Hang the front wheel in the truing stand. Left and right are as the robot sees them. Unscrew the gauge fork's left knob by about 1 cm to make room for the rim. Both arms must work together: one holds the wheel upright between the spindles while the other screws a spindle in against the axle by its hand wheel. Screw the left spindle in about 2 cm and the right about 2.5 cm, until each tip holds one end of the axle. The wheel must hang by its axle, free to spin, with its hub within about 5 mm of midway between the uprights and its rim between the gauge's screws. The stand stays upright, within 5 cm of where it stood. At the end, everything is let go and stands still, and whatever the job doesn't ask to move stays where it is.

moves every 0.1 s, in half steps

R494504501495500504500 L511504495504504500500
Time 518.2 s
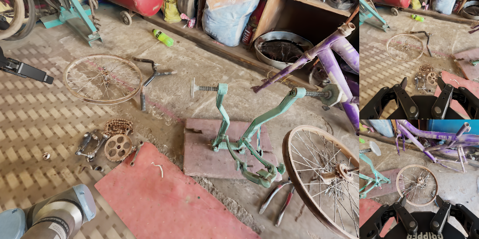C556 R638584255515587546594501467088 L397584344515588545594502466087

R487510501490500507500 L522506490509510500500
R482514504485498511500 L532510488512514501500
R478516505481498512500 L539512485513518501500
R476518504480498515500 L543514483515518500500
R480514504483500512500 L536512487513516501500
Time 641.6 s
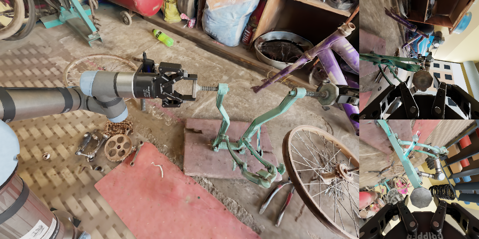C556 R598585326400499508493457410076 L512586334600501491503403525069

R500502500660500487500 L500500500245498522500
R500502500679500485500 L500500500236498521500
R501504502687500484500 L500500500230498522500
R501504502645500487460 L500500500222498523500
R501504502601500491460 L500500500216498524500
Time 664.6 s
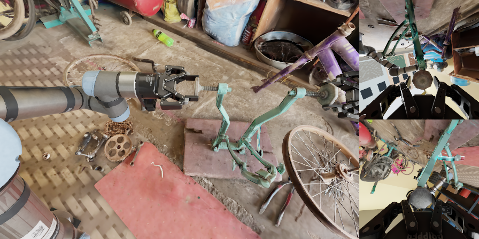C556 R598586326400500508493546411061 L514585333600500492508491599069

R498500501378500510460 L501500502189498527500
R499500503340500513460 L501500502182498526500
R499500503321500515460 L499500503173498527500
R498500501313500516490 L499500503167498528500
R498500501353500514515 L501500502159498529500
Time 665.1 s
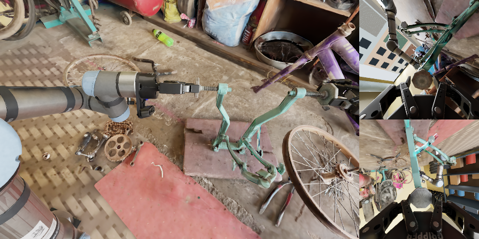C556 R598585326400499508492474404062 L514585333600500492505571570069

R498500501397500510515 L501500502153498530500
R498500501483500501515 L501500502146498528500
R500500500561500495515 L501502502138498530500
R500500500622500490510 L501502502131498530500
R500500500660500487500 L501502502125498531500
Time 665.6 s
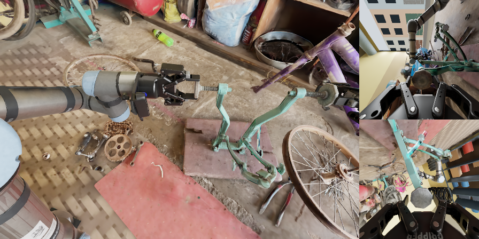C556 R598585326400499508492470405076 L514585334600501492499599489069

R500500500632500488500 L501502502165498528500
R501502502594500491500 L501502502205498524500
R501502502557500495500 L501502502247500521500
R500502500530500498500 L500502500287500517500
R500500500514500498500 L500502500327500514500
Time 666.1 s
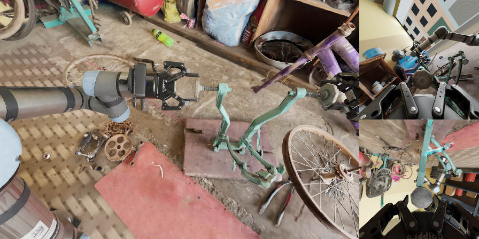C556 R598585326400499508492517402076 L514585334600501492493553416069

R500500500506500499500 L500502500416500508470
L500502500504500500470
L500502500586502493470
L500500500643502488490
L501500502673502486481
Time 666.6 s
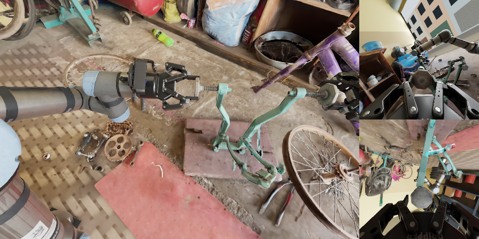C556 R598585326400500508492519402076 L514585334600501492493556418058

L501500502687502484481
L501500502696502484481
L501500502704502483490
L501500502710502482490
L501500502717502482490
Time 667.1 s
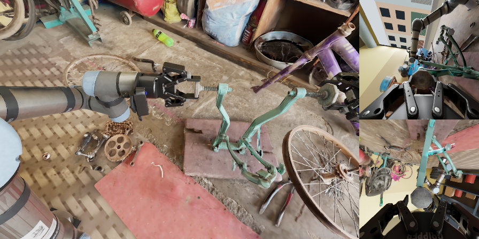C556 R598585326400500508492519402076 L514585334600501492499600492058

L501500502725502480490
L501500502731502480490
L501500502738502481490
L501500502745502480490
L501500502751502480490
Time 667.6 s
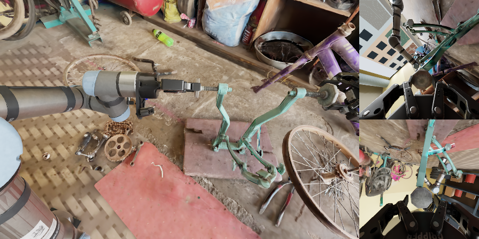C556 R598585326400500508492519402076 L514585334600500492506569572058

L501500502759502478490
L501500502765502478490
L501502502773502476490
L501502502782502475490
L501502502791502476490
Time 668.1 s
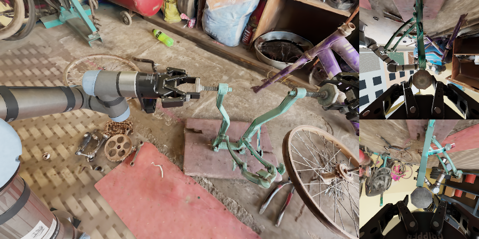C556 R598585326400500508492519402076 L514585333600500491509488599058

L501502502797502475490
L501502502805502474490
L501502502811502473490
L501502502820502474490
L501500502827502473490
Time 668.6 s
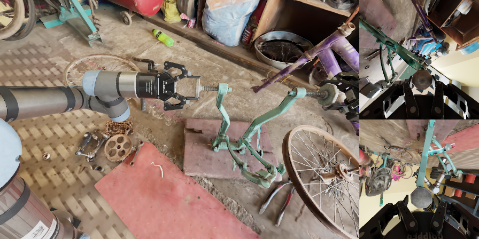C556 R598585326400500508492519402076 L514586333600500491505416553058

L501500502835502472490
L501500502841502471490
L501500502849502470490
L501500502858502470490
L501500502864502470490
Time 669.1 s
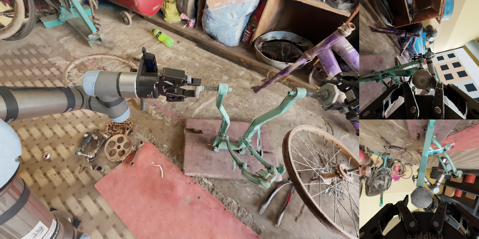C556 R598585326400500508492519402076 L514586334600501491498405469058

L501500502872502468490
L501500502881502467490
L501500502841502471490
L501500502799502474490
L501500502759502478490
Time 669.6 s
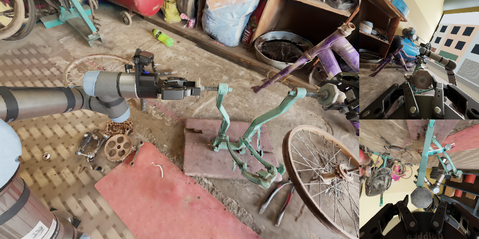C556 R598585326400500508492519402076 L514585334600501492493463407057

L501500502719502481490
L501500502679502485490
R500500500547500497500 L501500502591500493514
R500500500593500492500 L501500502502500499512
R500500500588500492460 L501500502418500507512
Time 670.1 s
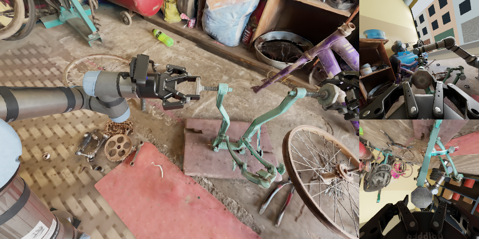C556 R598585326400500508492534406076 L514585334600501492492523403059

R500502500567500495460 L501500502361500511512
R500504500492500501460 L500500500329500514508
R500502500424500507490 L500500500313500516500
R498502501370500511460 L500502500304500516500
R498502501335500513460 L500502500296500517500
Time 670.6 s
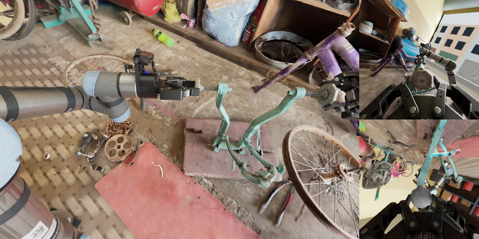C556 R598585326400499508492526404066 L514585334600501492493447415069

R498502501319500516460 L500502500290500518500
R498502501310500515490 L500500500281500519500
R498502501352500512514 L500500500275500520500
R498502501395500509511 L501500502269500520500
R498502501481500502511 L501500502260498520500
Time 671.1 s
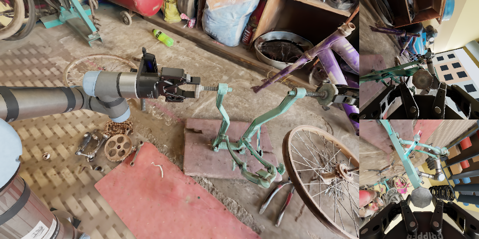C556 R598585326400499508493451413068 L514586334600501491500401488069

R498500501559500496511 L501500502254498520500
R498500501622500490507 L501500502247498521500
R500500500660500487500 L501500502239498522500
R500504500677500486500 L501500502233498523500
R500504500687500484500 L500498500224498522500
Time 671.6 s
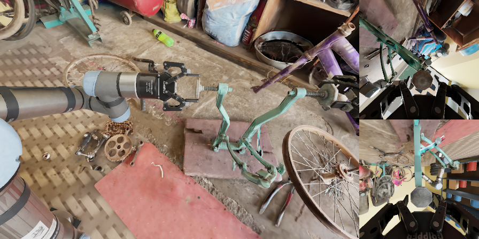C556 R598585326400499508492505400076 L514586334600500491506428569069

R500504500643500488460 L500498500218498523500
R500504500601500491460 L500498500211498524500
R500504500514500498460 L500498500203498525500
R500502500437500506490 L500498500196498524500
R498500501376500511460 L500498500188498525500
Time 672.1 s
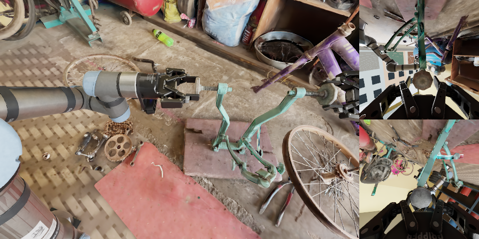C556 R598585326400500508493538408066 L514586333600500492508508599069

R498500501340500513460 L501498502182498526500
R498500501321500515460 L501498502173498527500
R498500501313500516490 L501498502167498528500
R498502501355500513514 L501498502158498527500
R498500501397500510511 L501500502152498528500
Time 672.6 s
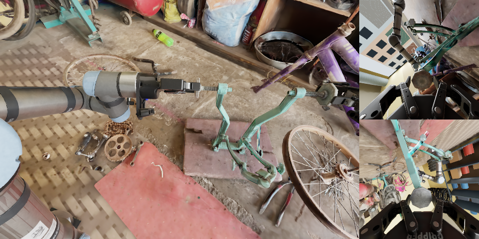C556 R598585326400499508493465406066 L514585333600500492505577563069

R500500500484500503511 L501500502146498528500
R500500500561500495511 L501500502138498530500
R500502500622500490507 L501500502131498530500
R500504500660500487500 L501500502123498532500
R500504500630500489500 L501500502165498527500
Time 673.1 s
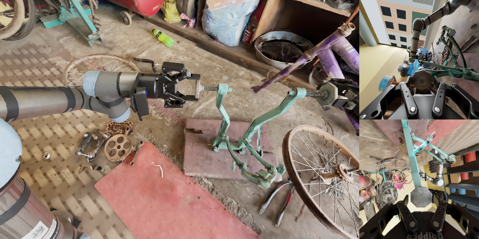C556 R598585326400499508492486401076 L514585334600501492497596472069

R500504500594500491500 L501500502205498524500
R501504502557500495500 L501500502245500522500
R501504502530500498500 L501500502287500517500
R500502500513500499500 L501502502327500514500
L500502500368500512500
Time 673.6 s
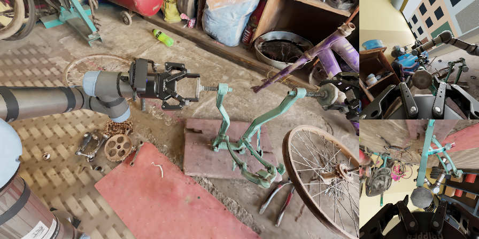C556 R598585326400499508492518402076 L514585334600501492493546411069

L500502500456500504470
L500502500542500497470
L500500500613502490470
L500500500657502486490
L500500500681502484483
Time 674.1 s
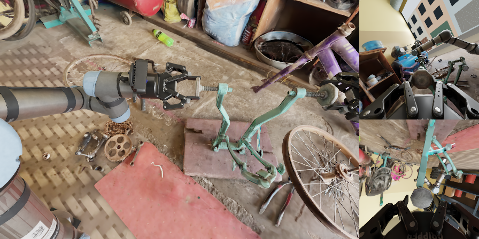C556 R598585326400499508492519402076 L514585334600501492493555417056

L501500502692502484483
L501500502698502483483
L501500502704502483490
L501500502710502482490
L501500502719502483490
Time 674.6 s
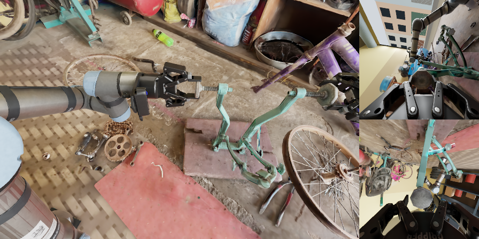C556 R598586326400499508492519402076 L514585334600500492499600491056

L501500502726502482490
L501500502732502482490
L501500502740502480490
L501500502748502479490
L501502502756502477490
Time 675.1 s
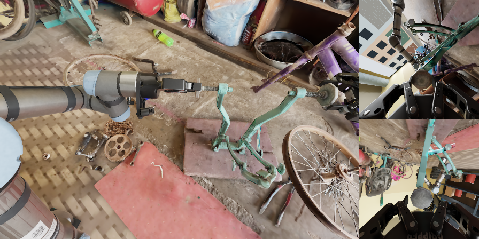C556 R598586326400499508492519402076 L514585333600500492505576564056

L501502502763502477490
L501502502772502477490
L503502501778502477490
L503502501786502475490
L501502502792502475490
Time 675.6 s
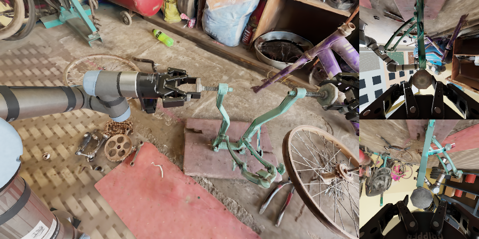C556 R598586326400499508492519402076 L514585333600500491509489599056

L501502502801502473490
L501502502808502475490
L501502502816502473490
L501502502822502473490
L501502502830502471490
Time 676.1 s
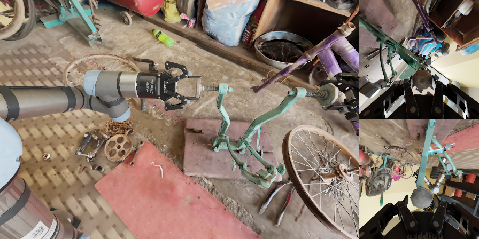C556 R598586326400499508492519402076 L514586333600500491505417555056

L501500502839502472490
L501500502845502471490
L501500502854502470490
L501500502862502468490
L503500501869502470490
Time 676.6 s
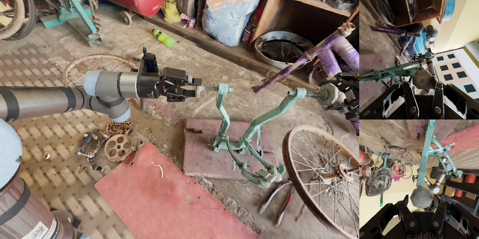C556 R598586326400499508492519402076 L514586334600501491498404471056

L503500501877502468490
L503500501885502467490
L501500502843502470490
L501500502803502474490
L501500502763502477490
